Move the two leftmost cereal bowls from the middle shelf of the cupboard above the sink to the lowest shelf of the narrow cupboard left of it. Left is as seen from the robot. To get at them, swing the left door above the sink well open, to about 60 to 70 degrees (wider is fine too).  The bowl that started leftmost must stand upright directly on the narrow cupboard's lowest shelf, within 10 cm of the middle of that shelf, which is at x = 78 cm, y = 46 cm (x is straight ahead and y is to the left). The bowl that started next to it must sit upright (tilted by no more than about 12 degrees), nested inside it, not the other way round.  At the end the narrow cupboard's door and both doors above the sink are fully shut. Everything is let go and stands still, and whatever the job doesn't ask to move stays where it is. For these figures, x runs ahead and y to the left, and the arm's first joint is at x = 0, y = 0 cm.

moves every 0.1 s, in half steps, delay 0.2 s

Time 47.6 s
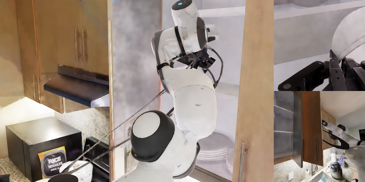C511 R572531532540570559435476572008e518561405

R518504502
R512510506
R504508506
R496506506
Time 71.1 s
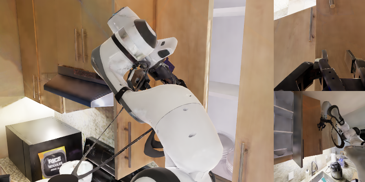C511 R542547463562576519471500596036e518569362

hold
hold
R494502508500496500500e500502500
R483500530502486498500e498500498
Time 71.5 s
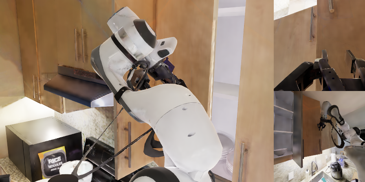C511 R542547462563576519471500596036e518569361

R463498561506474494500e496496496
R440496591508460490500e492494492
R415498614510448486500e488490488
R393500626510440484500e484486486
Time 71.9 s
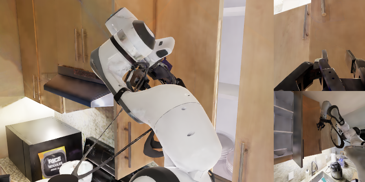C511 R540546468562574526463498593036e518568361

R377502629510434482500e482484484
R365506623510432482500e480484484
R358508611512432484500e482486484
R362510595512436486500e482488484
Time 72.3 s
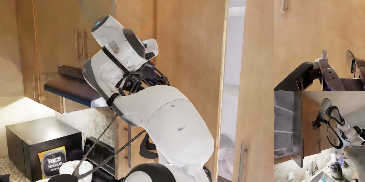C511 R524546488557566549436497577036e516567360

R374510575510444488500e486492486
R395508554508454492500e490494488
R423504534506468496500e494498492
R454500515504480498500e498500494
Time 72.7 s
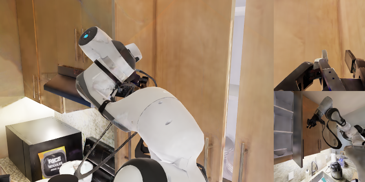C511 R504547504543558569416500554036e513564358

R474498505502488500500
R484496500500492502500
R486496498500494502500
R486496498500494502500
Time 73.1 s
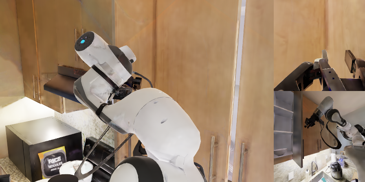C511 R498548507539556573411501546036e512564358

R488496498500494502500
R490496498
R494496496
R496496496
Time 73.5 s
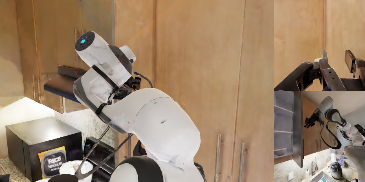C511 R497548507537556574410501544036e512564358

R498496496
R500496496
R500496496
R500496496
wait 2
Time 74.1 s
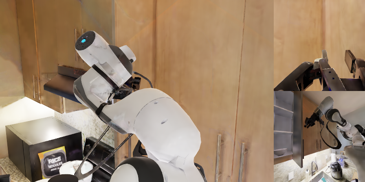C511 R497548507536556574410501543036e512564358

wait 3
R486502512
R475502525
R465502535
R461502541
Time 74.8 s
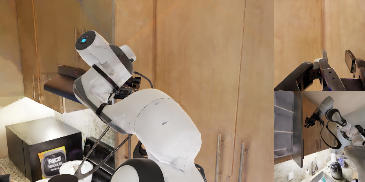C511 R496547507536556575410500543036e513564358

R459500547500502502500
R459496549502500502500
R451494561502498504500
R442494573502494504500
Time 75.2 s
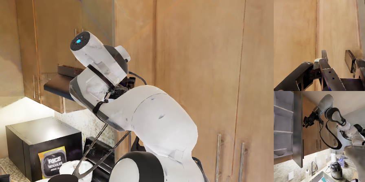C511 R491548510535557575409502541036e512562361

R428494592504492504500
R418494606504488504500
R422494604504490504500
R424494610504490504500
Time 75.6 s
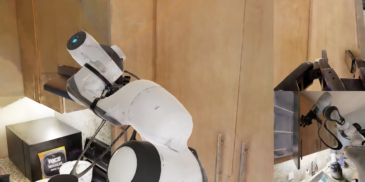C511 R485548515532557576408502538036e511558366

R427494616504490504500
R432494610504490502500
R437492615504490502500
R441492619504488502500
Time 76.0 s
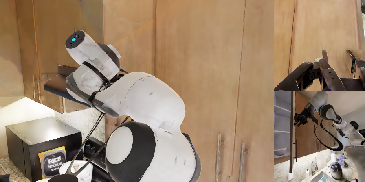C511 R478548526527558577405501533036e510553375

R449492613504490500500
R457490619504488498500
R465490621504488498500
R473488615504490498500
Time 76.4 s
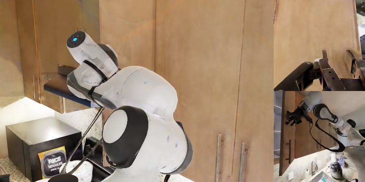C511 R472549539522558579404499528036e507549385

R481488616504490498500
R489488618502490498500
R492486610502490496500
R503486612504488496500
